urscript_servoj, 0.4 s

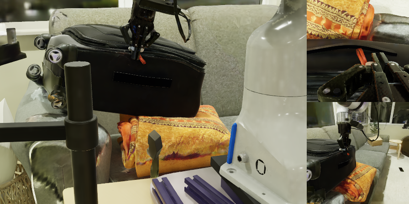R joints -1 35 5 -98 12 128 -14, 648 94 372, -10 23 -97, -15 96 24, 8. Camera -523 345 607, 92 -24 -31, -26 -97 -1
servoj([-0.0092, 0.6021, 0.0924, -1.7032, 0.2181, 2.2322, -0.2388])
rq_move(231)

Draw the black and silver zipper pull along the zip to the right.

servoj([-0.0758, 0.6666, 0.0813, -1.6577, 0.2248, 2.2278, -0.3311])
rq_move(254)
